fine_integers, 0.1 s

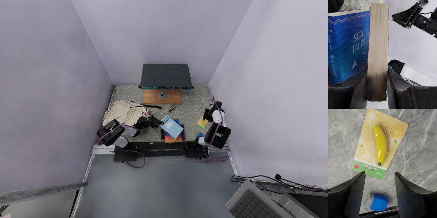R 231 -419 86, 33 -11 -94, -35 -94 -1, 44. L 186 3 118, 43 -87 -25, 12 -22 97, 23. Camera -180 12 975, 51 -3 -86, -2 -100 3
23083,-41931,8607,29942,-5367,5332,4445,18606,282,11776,17864,4234,3164,2278

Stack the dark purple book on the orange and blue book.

23088,-41932,8603,29942,-5342,5336,4518,18479,195,11582,17928,4224,3082,0
